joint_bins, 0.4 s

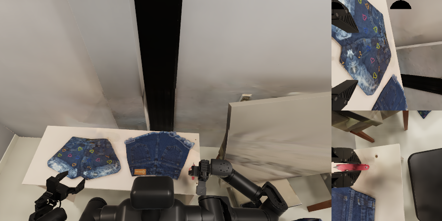R joints 6 -72 13 -135 41 -31 79, 286 -237 44, 20 5 -98, 13 99 7, 17. L joints 34 8 62 -135 5 37 -74, 268 455 123, 77 -27 -57, -36 -93 -4, 108. Camera -81 -46 1304, 56 -1 -83, -1 -100 1

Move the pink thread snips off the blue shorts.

174 92 109 91 135 160 121 0 128 128 128 128 128 128 128 255
